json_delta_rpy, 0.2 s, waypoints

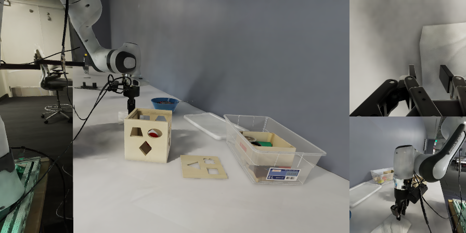R 461 273 29, -2 -1 -100, 26 97 -2, 39. Camera 238 -632 345, 43 85 -30, 90 -44 6

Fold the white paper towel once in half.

{"arm": {"position": {"x": -0.8, "y": -0.9, "z": -4.6}, "rotation": {"roll": 0.8, "pitch": -1.5, "yaw": -0.1}}}
